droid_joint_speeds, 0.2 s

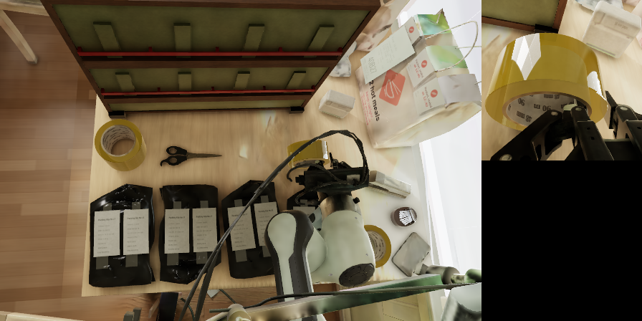R joints 20 96 56 -70 -37 178 116, 754 -405 65, 83 2 -56, 19 -95 25, 23. Camera 469 -108 899, 28 -9 -96, 14 -98 13

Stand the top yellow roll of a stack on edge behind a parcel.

[0.01, -0.01, -0.02, 0.00, 0.06, 0.01, -0.04, 0.92]
